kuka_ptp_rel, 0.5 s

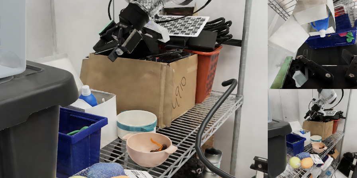R joints -39 58 35 -66 20 123 -101, 804 -88 262, 32 64 -70, -93 35 -10, 88. Camera 179 578 451, 58 -76 -30, -79 -61 0

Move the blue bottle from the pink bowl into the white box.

PTP_REL {A1 0.42, A2 -0.13, A3 -0.71, A4 0.20, A5 0.68, A6 -0.17, A7 -0.25}
GRIP(87.8)
